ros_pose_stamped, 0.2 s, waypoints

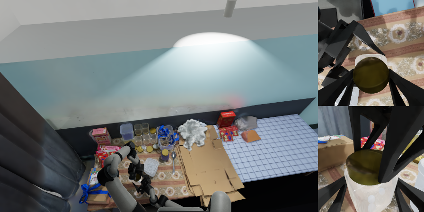R 316 261 76, 62 78 -8, 78 -63 -1, 75. L 320 262 118, -44 5 -90, 11 99 0, 56. Camera -80 65 1283, 68 3 -73, 1 -100 -3
right_pose: {position: {x: 0.3158, y: 0.2609, z: 0.0761}, orientation: {x: -0.663, y: -0.313, z: -0.611, w: 0.298}}
right_gripper: {position: 0.0755}
left_pose: {position: {x: 0.3198, y: 0.2624, z: 0.1180}, orientation: {x: -0.054, y: -0.972, z: -0.014, w: 0.228}}
left_gripper: {position: 0.0562}

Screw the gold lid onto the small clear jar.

right_pose: {position: {x: 0.3177, y: 0.2589, z: 0.0733}, orientation: {x: -0.664, y: -0.314, z: -0.612, w: 0.295}}
right_gripper: {position: 0.0504}
left_pose: {position: {x: 0.3193, y: 0.2630, z: 0.1167}, orientation: {x: -0.204, y: -0.951, z: -0.049, w: 0.226}}
left_gripper: {position: 0.0525}
